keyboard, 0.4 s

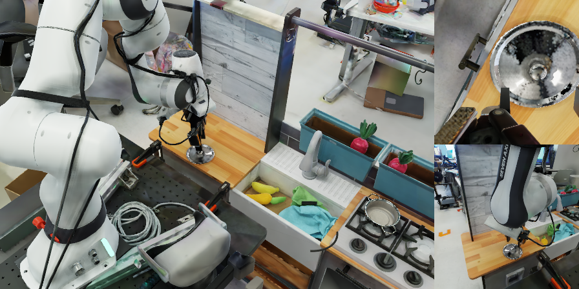R -55 1001 1026, 11 99 -5, 17 3 98, 53. Camera 1061, 0 70 71, 100 0 0

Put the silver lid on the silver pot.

> a9 r1 w6 x1
